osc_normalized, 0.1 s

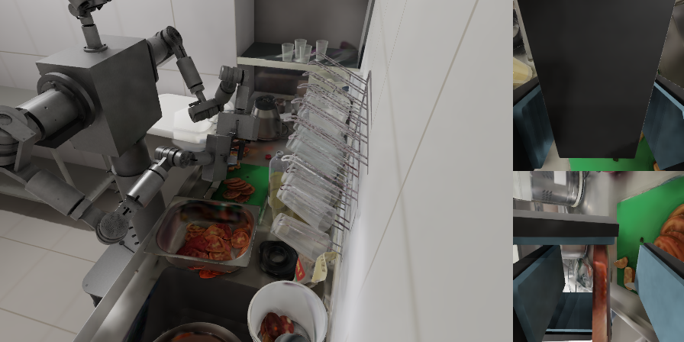R 396 70 217, 24 83 -51, -1 -52 -85, 46. L 395 75 222, -1 -53 -85, -97 20 -12, 45. Camera 726 -793 888, -21 75 -63, 96 27 0

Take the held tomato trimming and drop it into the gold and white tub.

[0.000, 0.000, 0.000, 0.000, 0.000, 0.000, 0.05, 0.000, 0.000, 0.000, 0.000, 0.000, 0.000, 0.23]
